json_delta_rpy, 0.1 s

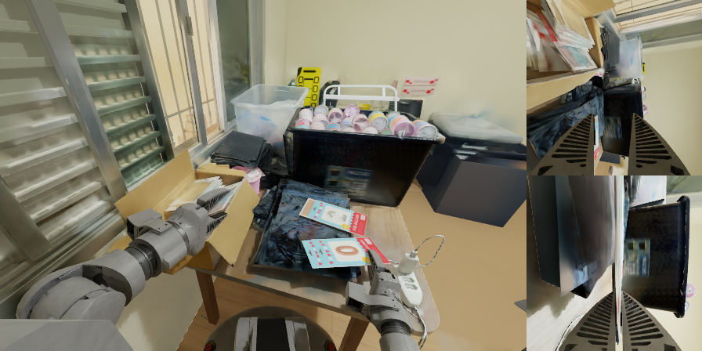R 232 -326 77, 96 -24 -12, 11 -4 99, 7. L 203 128 309, 90 -36 -24, 19 -18 97, 60. Base. Camera -237 24 649, 86 0 -50, 0 -100 0

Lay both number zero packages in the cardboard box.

{"right": {"position": {"x": 0.5, "y": 0.4, "z": 7.0}, "rotation": {"roll": -0.3, "pitch": 0.0, "yaw": 0.0}, "grip": 0.02}}
